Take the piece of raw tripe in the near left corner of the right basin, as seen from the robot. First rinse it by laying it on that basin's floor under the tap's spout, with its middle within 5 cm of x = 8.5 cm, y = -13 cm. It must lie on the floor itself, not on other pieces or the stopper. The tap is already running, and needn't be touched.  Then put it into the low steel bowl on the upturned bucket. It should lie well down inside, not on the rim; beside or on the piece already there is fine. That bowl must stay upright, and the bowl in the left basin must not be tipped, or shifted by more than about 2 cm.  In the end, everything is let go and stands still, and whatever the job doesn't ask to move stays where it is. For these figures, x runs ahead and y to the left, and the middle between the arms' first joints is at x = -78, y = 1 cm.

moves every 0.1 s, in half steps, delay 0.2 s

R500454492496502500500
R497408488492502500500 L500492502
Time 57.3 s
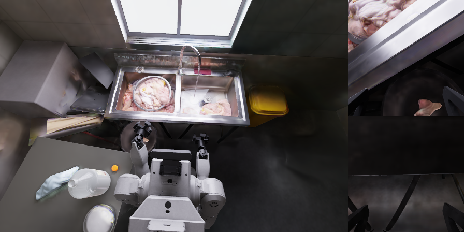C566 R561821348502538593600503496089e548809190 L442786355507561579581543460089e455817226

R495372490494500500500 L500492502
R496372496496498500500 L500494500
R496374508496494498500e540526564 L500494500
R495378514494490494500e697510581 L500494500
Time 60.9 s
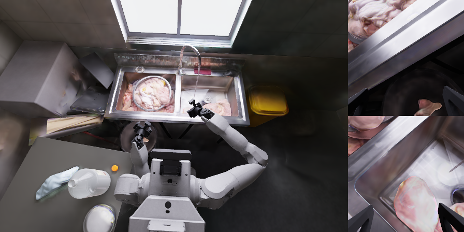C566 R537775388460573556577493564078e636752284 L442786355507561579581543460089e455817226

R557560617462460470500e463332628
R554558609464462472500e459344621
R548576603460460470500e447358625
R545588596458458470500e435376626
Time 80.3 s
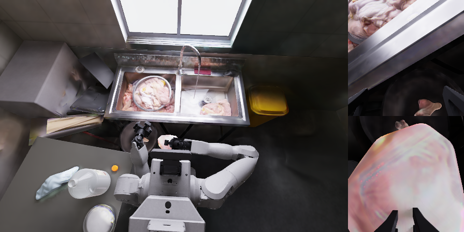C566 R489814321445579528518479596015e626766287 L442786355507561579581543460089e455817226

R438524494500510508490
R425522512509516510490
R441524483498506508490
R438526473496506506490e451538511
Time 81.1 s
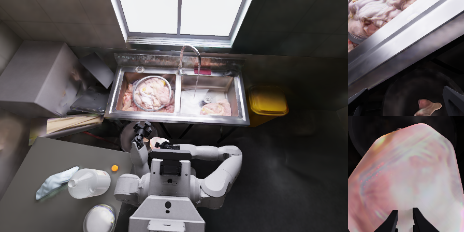C566 R470825322446575537535480592015e608783290 L442786355507561579581543460089e455817226

R434524494500506504490e437532516
R422526502502510504490e423532520
R438510500502506504490
R438502504504502506490
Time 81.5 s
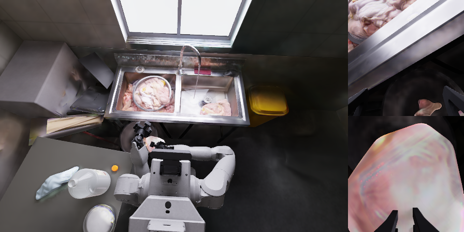C566 R459831323447574540541480589015e597790291 L442786355507561579581543460089e455817226

R436516510502502502490
R429526518504504500490e425516524
R442514507e443506523
R440508507502498500490
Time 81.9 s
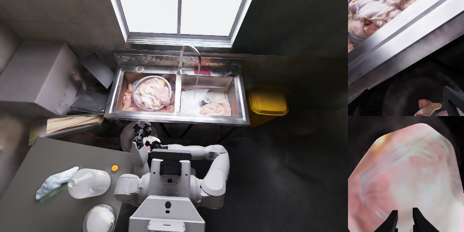C566 R449835327448573544544478587015e585793295 L442786355507561579581543460089e455817226

R439514523
R434524530506500496490
R451516517
R450518509502498498490
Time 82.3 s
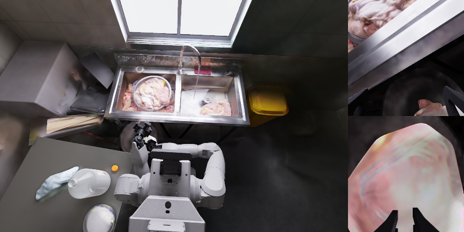C566 R439840332450574545544477587015e574794299 L442786355507561579581543460089e455817226

R449532515498496498490
R443542525498496496490e437492526
R459524520e455490521
R463524516500498500490
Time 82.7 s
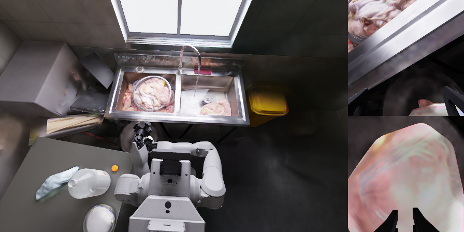C566 R431848336452577543542477588015e565794301 L442786355507561579581543460089e455817226

R461540514494496502490
R461560514492494498490
R475542511
R477538511496496500490e467510490
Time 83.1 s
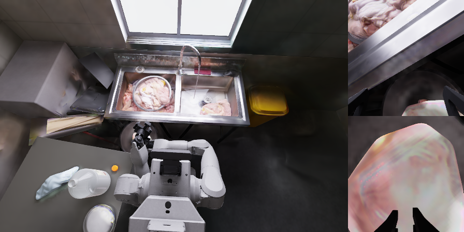C566 R425858341453579538540481590015e556793304 L442786355507561579581543460089e455817226

R469546510492494502490e463514486
R470560508490496501490
R480550499492496498490
R480536497494496500490
